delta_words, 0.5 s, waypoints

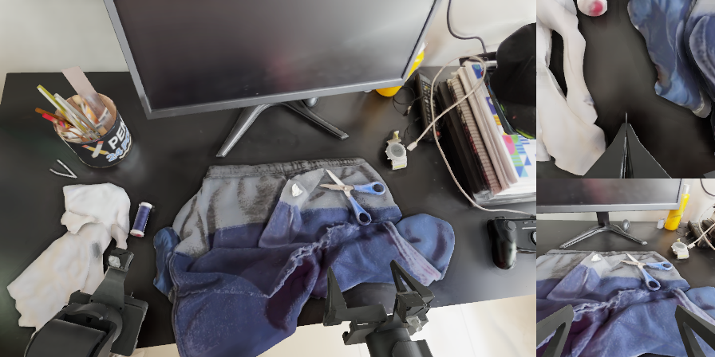R 207 505 56, -10 35 93, 99 -2 12, 99. L -159 605 13, 8 94 33, 97 1 -24, 0. Camera 619, 11 92 37, 99 -12 0

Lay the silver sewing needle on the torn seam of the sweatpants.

R close 1 L right 23 up 63 away 4 tipaway 3 cw 9 tipright 2 close 1
